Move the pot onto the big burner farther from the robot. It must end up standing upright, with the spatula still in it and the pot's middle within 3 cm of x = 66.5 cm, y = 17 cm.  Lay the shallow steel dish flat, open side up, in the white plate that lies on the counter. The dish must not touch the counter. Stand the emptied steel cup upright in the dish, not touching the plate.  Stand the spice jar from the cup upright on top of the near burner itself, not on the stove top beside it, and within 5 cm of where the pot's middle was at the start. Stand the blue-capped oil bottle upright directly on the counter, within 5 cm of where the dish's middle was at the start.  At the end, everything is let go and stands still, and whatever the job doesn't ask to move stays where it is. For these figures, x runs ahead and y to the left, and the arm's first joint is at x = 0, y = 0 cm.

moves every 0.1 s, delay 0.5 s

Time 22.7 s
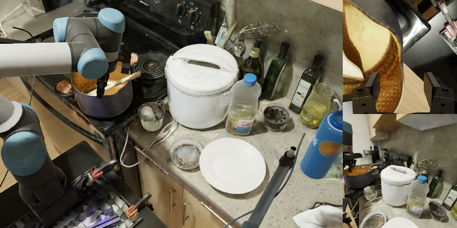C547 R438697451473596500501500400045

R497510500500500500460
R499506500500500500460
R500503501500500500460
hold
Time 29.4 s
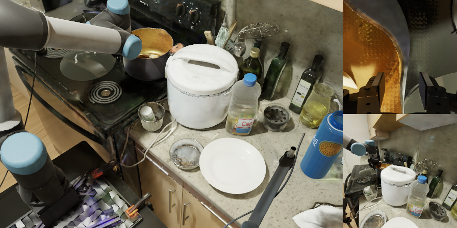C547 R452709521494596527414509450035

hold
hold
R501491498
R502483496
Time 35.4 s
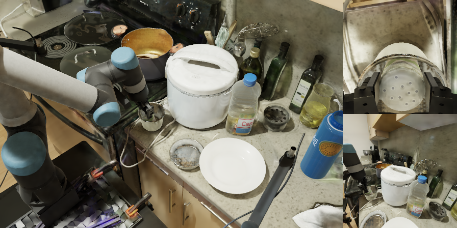C547 R477721451516598512439500579042

R501450500
R501458500
R501470500
R501480500
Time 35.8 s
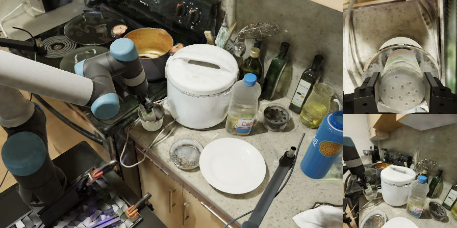C547 R477710451516598512439500579042

R501487500
R502491500
R502494501
R501497500
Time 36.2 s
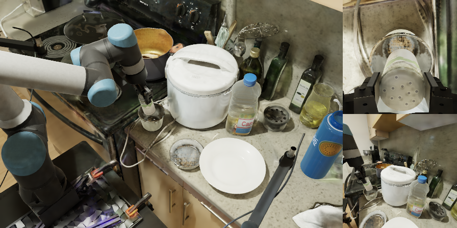C547 R477699451516598512439500579042

hold
hold
hold
R500502500
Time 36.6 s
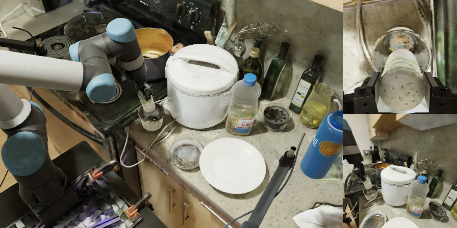C547 R477696451516598512439500579042

R500502500
R500502500
R500502500
R499502500
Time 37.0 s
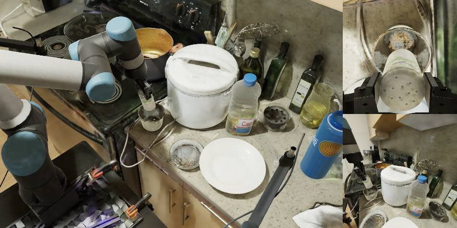C547 R477696451516598513439500579042

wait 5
R495500504500494500490
R489499508500489500490
R477499517500477500490
R467498524500467500490
R457499530500455500490
R451499534501446500490
R449501534501440500490
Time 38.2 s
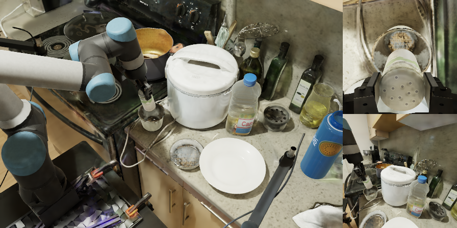C547 R477696451516598513437500578042

R449503532501436500490
R448505530501434500490
R448507529501433500490
R448506532501433500490
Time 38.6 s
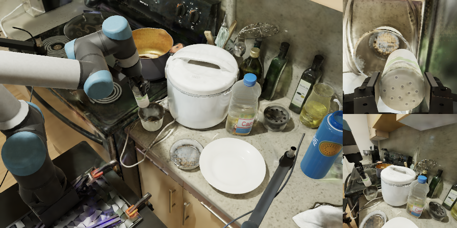C547 R469696457511598516418500557042

R448504535501433500490
R450502539501434500490
R452499541501435500490
R459503537501443500490
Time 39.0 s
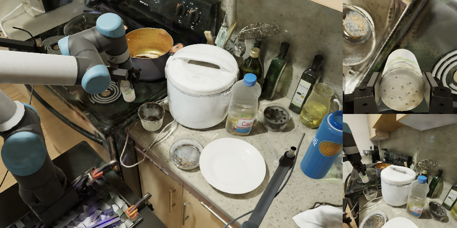C547 R457698465501598520400499507042

R466507532501450500490
R476518524501465500490
R483528518501478500490
R490529512500488500490
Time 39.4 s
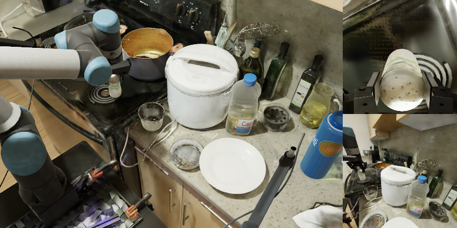C547 R445699473490598518412499453042

R494528507500494500490
R497521504
R498514502
R499509501
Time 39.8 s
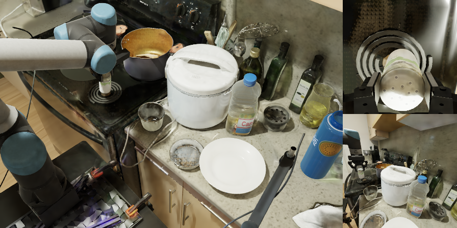C547 R437703481484598513437500423042

R500505501
R500503501
R500501500
R500501500500500500528
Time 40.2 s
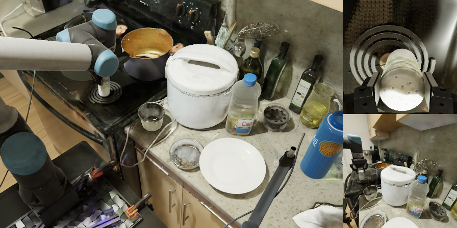C547 R436708482483598512439500421042

R500500500500500500528
R500500500500500500528
R500500500500500500528
R500500500500500500526
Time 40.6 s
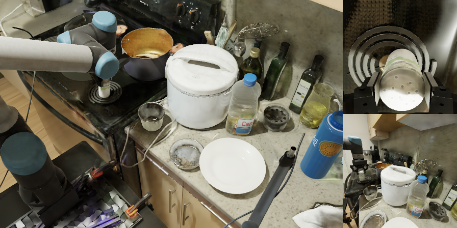C547 R436709482483598512439499420042

R500500500500500500512
hold
hold
R501491499
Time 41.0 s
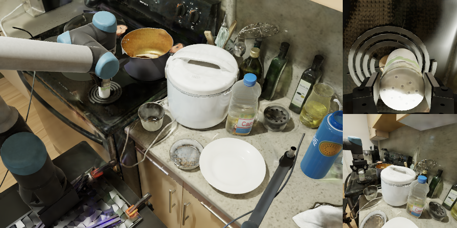C547 R436709482483598512439500420058

R503482498
R508471493
R513462489
R523470476501500497500
R532480465502500496500
R545494448503500494495
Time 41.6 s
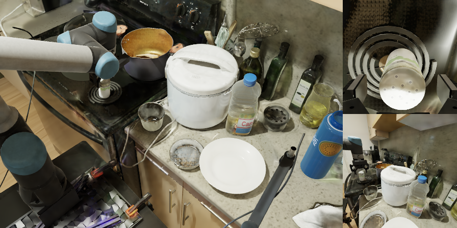C547 R436709482483598512440499420069

R555505434503499493495
R563512423503499492489
R567517417503499491489
R570519413503499490486
